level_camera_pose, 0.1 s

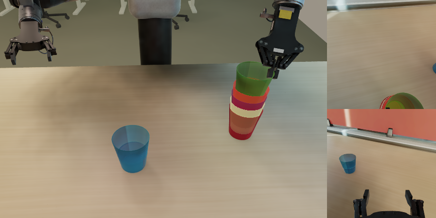R -322 267 558, 33 27 -91, -94 -5 -35, 70. L 227 260 459, -19 82 -54, -98 -12 17, 3. Camera 437, 0 61 79, 100 1 0
R419567390533527409406495465070 L557565365481582446402488517003

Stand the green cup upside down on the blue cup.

R425564387536524410408492461070 L557559364481582446402489517000
